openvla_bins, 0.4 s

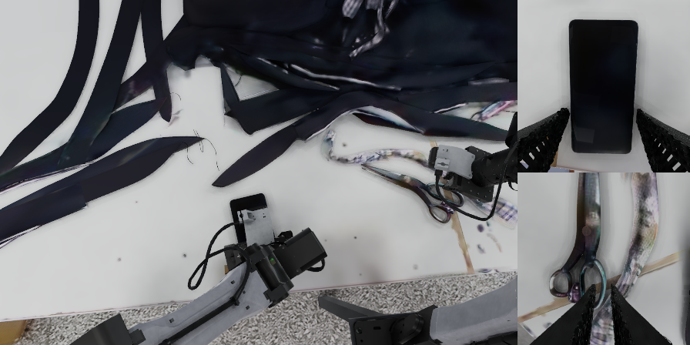R 426 23 741, -16 24 96, 32 -90 28, 22. L 0 161 717, -9 -4 100, 97 -22 8, 93. Camera 750, 1 -29 -96

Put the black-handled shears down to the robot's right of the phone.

127 130 135 128 127 128 59 129 123 113 128 129 128 255
